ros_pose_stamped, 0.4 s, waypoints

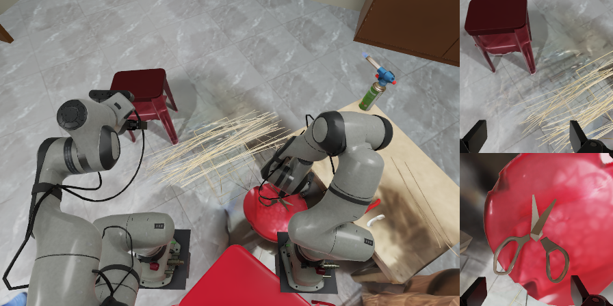R 319 -265 326, 0 6 -100, -91 42 3, 88. L 352 364 820, 50 1 -86, 0 -100 -1, 88. Camera -153 1 1594, 46 1 -89, 2 -100 0
right_pose: {position: {x: 0.3189, y: -0.2655, z: 0.3256}, orientation: {x: -0.539, y: 0.842, z: 0.028, w: 0.015}}
right_gripper: {position: 0.0878}
left_pose: {position: {x: 0.3522, y: 0.3641, z: 0.8200}, orientation: {x: -0.966, y: 0.001, z: -0.260, w: 0.003}}
left_gripper: {position: 0.0882}

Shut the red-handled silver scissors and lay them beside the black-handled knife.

right_pose: {position: {x: 0.3255, y: -0.2385, z: 0.2034}, orientation: {x: -0.433, y: 0.901, z: 0.002, w: -0.001}}
right_gripper: {position: 0.0882}
